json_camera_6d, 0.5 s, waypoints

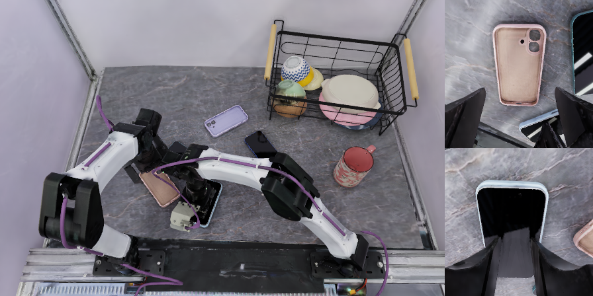R -67 169 991, -6 71 70, -95 -25 18, 37. L -216 70 994, -16 28 95, 79 -54 29, 85. Camera 973, -3 -50 -87
{"right": {"position": [-0.067, 0.169, 0.991], "rotation": [-0.305, 0.654, -0.693, -0.951, -0.251, 0.181], "gripper": 0.037}, "left": {"position": [-0.216, 0.070, 0.994], "rotation": [-0.594, -0.792, 0.139, 0.789, -0.541, 0.292], "gripper": 0.085}}

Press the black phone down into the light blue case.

{"right": {"position": [-0.062, 0.165, 0.993], "rotation": [-0.320, 0.650, -0.689, -0.946, -0.254, 0.199], "gripper": 0.037}, "left": {"position": [-0.216, 0.070, 0.994], "rotation": [-0.594, -0.792, 0.140, 0.789, -0.540, 0.293], "gripper": 0.085}}
